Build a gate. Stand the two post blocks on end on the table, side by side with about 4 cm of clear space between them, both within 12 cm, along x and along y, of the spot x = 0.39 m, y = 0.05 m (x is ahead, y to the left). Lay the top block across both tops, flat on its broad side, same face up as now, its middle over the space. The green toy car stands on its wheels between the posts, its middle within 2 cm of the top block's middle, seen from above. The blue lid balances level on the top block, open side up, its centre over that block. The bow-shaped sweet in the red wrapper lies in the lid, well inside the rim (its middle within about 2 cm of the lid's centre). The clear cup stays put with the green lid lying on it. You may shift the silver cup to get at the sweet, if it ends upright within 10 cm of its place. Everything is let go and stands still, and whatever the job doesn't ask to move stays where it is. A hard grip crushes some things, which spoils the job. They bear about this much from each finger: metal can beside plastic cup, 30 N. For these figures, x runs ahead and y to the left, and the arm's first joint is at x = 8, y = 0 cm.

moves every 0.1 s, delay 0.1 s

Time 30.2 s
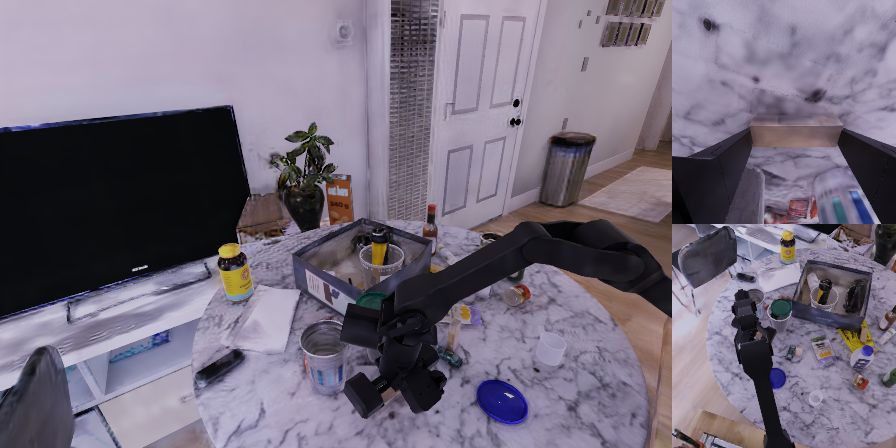C525 R516643358488598517419500441072

R501501499500500500495
R504499496499508500505
R507496493499516500500
R509497491499521500500
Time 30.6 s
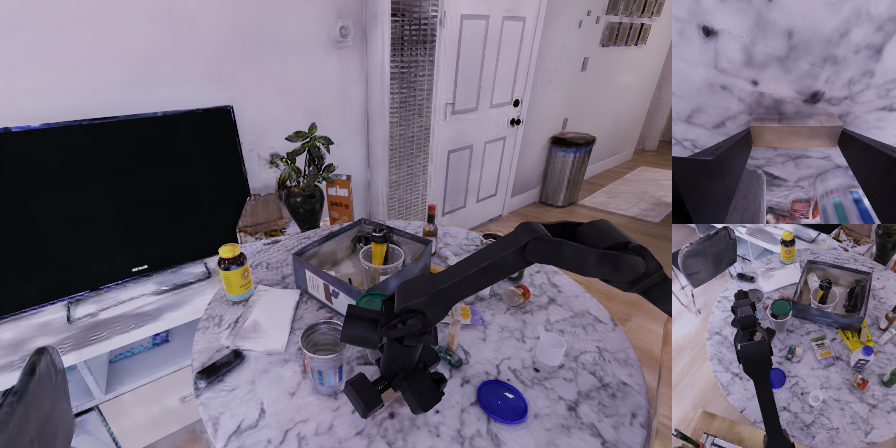C525 R516643358488598517418500443072

R510499491499522500500
R509500491499521500500
R509500491500521500500
R509500491500521500500
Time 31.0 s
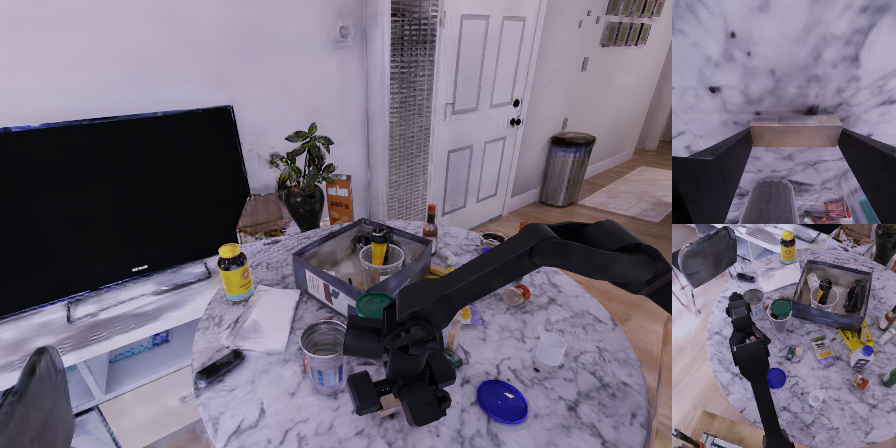C525 R520642354494598519404500473072

R509500492499521500500
R509500491499521500500
R509500491499521500500
R509501491500521500500
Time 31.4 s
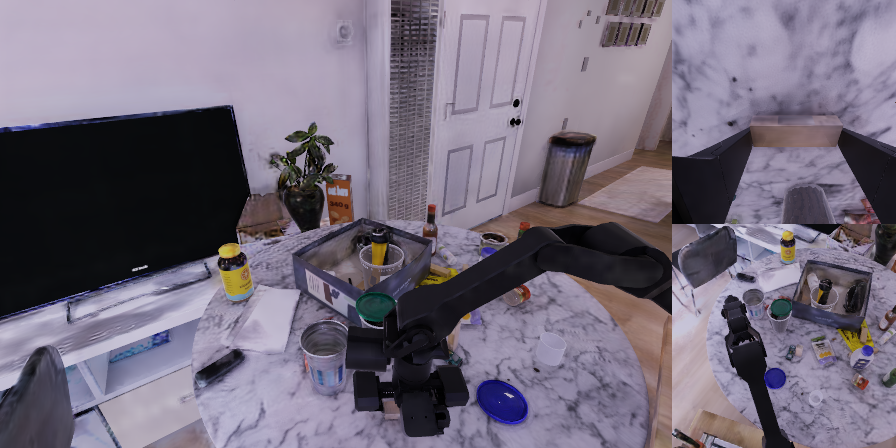C525 R524642351500598520400500498072

R509502491500521500500
R505502495500512500500
R501502498500504501500
R500501500500500500514
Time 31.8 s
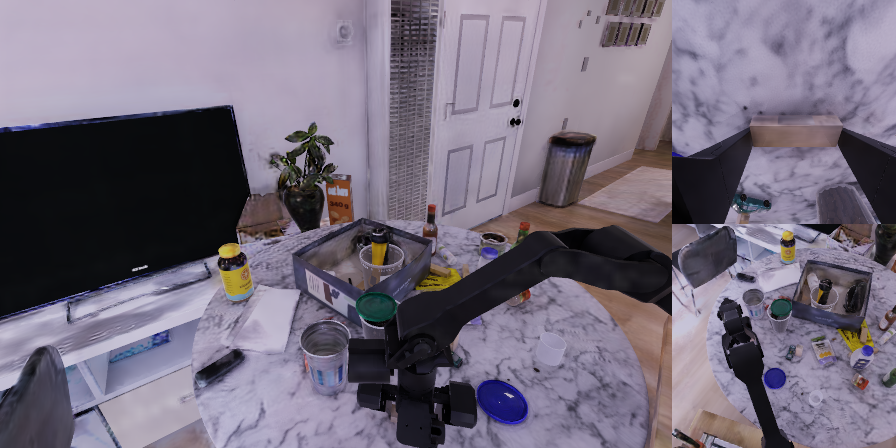C525 R527643347505598520403500524072

R501501500499500500514
R501500500499500500510
hold
hold
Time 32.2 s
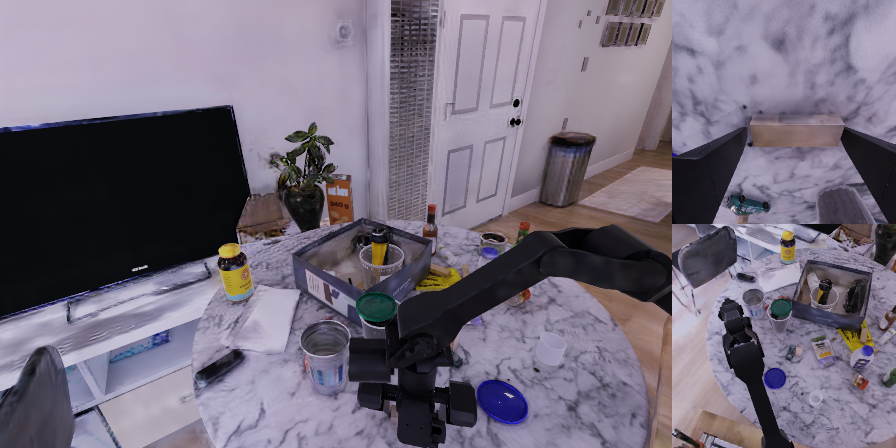C525 R527643347505598520403500524085

hold
hold
R500487500
R501475500
R500481500500479496500
